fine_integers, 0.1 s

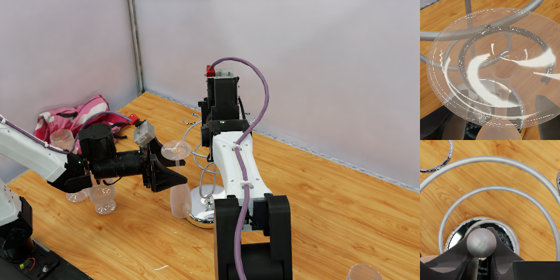R 393 -2 260, 71 55 -44, 61 -79 -1, 6. L 305 41 182, 68 -73 -1, -73 -68 -1, 52. Camera -237 -397 820, 66 43 -62, 55 -84 0
39294,-175,26000,-22822,-7708,-14117,563,30517,4131,18232,17402,-7707,17365,5164

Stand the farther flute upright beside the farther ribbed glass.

39295,-167,26002,-22808,-7723,-14119,0,30517,4131,18232,17402,-7707,17365,966
